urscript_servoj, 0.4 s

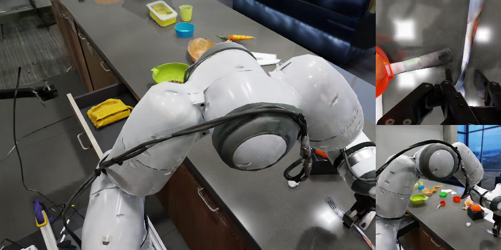R joints -29 26 5 -111 -3 138 -112, 566 -262 17, 1 0 -100, -100 2 -1, 35. Camera -50 -331 786, 40 60 -69, 83 -56 0
servoj([-0.5113, 0.4612, 0.0814, -1.9436, -0.0500, 2.4139, -1.9550])
rq_move(155)

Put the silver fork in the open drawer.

servoj([-0.5108, 0.4623, 0.0817, -1.9374, -0.0458, 2.4008, -1.9579])
rq_move(255)
